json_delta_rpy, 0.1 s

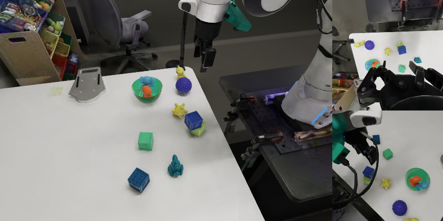R 376 -144 327, 1 -10 -100, 6 99 -10, 77. Camera 611 400 726, -14 -66 -74, -98 21 0

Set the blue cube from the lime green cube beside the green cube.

{"arm": {"position": {"x": 0.5, "y": 2.9, "z": -10.2}, "rotation": {"roll": 0.2, "pitch": 0.2, "yaw": 0.9}, "grip": 0.89}}
